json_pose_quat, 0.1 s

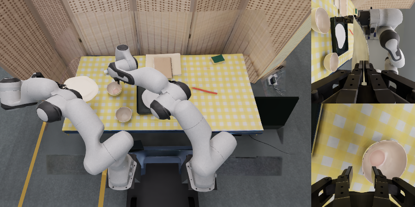R 574 298 110, -8 19 -98, -36 91 21, 34. L 417 614 281, 11 -98 -14, 2 -14 99, 3. Camera -198 3 1233, 46 3 -89, 2 -100 -2
{"right": {"position": [0.574, 0.298, 0.110], "rotation": [0.020, 0.188, -0.977, -0.103], "gripper": 0.034}, "left": {"position": [0.417, 0.614, 0.281], "rotation": [0.655, 0.754, 0.043, 0.036], "gripper": 0.003}}

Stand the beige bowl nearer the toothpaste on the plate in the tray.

{"right": {"position": [0.574, 0.298, 0.108], "rotation": [0.019, 0.188, -0.977, -0.103]}, "left": {"rotation": [0.655, 0.753, 0.044, 0.037], "gripper": 0.000}}
